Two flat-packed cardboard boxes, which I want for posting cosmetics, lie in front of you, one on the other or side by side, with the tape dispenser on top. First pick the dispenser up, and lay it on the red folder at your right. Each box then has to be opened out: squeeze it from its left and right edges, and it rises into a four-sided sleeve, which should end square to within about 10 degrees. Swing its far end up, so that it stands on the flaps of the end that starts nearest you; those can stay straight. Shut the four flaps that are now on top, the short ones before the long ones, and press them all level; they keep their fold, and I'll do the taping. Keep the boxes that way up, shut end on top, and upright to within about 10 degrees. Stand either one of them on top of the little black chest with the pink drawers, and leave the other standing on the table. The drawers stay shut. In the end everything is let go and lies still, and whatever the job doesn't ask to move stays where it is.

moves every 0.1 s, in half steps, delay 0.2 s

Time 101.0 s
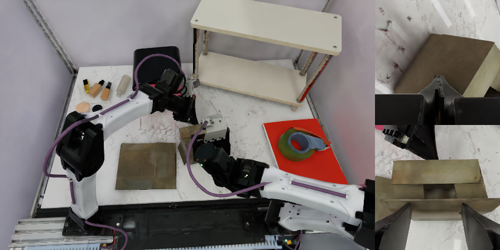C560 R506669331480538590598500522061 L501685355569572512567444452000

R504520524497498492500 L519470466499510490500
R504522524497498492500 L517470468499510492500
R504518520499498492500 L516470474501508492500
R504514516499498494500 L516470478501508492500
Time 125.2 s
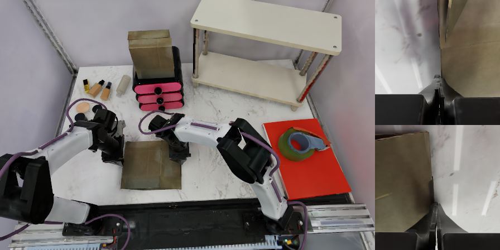C560 R484714329506599515600494501000 L430707325518598511598482500000

R461520496497500514500 L544470514504496496500
R487522491494500505500 L527476511502496502500
R495522490494500501500 L525476514502498504500
R503522490494500499500 L525476514504498504500
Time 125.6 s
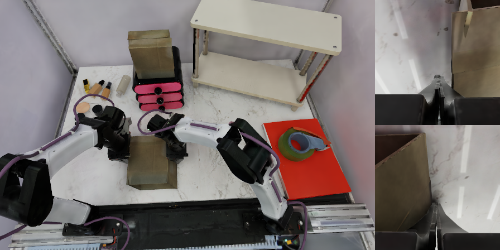C560 R480714330500599516600500501000 L436704325519598511598481500000

R507522489493500495500 L523480514504498502500
R513522487493500495500 L521484512502498502500
R517524486493500493500 L519484512502498502500
R521524486493500491500 L517486512502500504500
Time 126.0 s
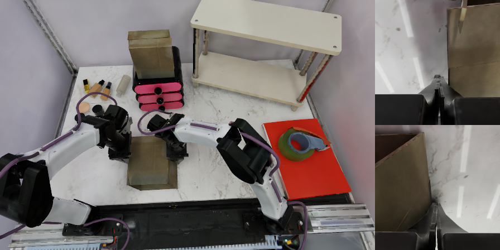C560 R481714329500599515600499501000 L436702325513598511599486500000

R525524487493500489500 L515488511503500506500
R525524487493500489500 L515490511
R523524488493500489500 L515492511
R521524488493500491500 L515494513
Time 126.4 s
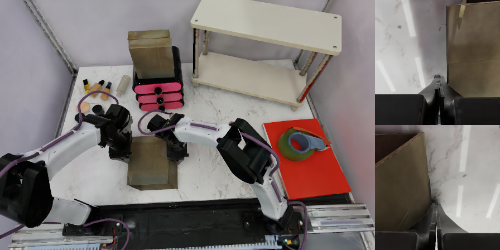C560 R481714329501599515600499501000 L436701325510599512599489501000

R519524490495500490500 L515494513
R519524490495500490500 L513494513
R519524490495500490500 L513496511
R517522490495500492500 L511496507
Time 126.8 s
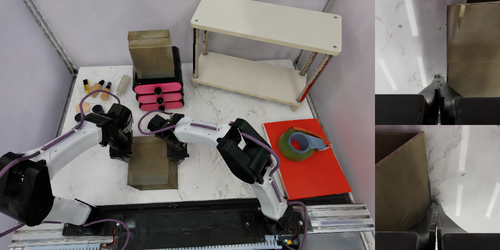C560 R482714329502599514600498501000 L436701325508599511600491501000

R515522492495500492500 L511498505
R515522492495500492500 L509498505
R513522493495500494500 L509498505
R511522493495498494500 L507498505
